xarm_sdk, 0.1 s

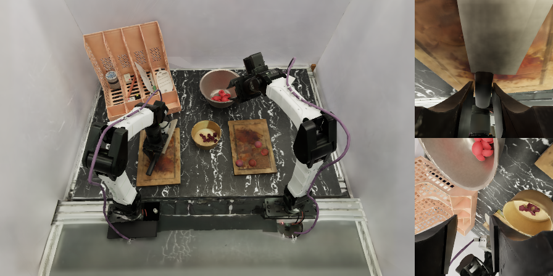R 427 -100 204, 53 23 -82, -76 -31 -57, 41. L 218 234 56, -10 5 -99, -25 -97 -3, 22. Camera -203 23 971, 48 -1 -88, -4 -100 -1
right.set_servo_cartesian([426.8, -99.6, 203.5, -144.9, 0.8, -67.5])
right.set_gripper_position(386)
left.set_servo_cartesian([217.6, 233.5, 56.1, -178.4, 6.5, -14.5])
left.set_gripper_position(202)

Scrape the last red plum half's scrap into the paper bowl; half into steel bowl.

right.set_servo_cartesian([426.8, -99.5, 203.6, -144.9, 0.8, -67.5])
right.set_gripper_position(391)
left.set_servo_cartesian([196.0, 236.2, 43.4, -179.2, 12.5, -13.7])
left.set_gripper_position(0)
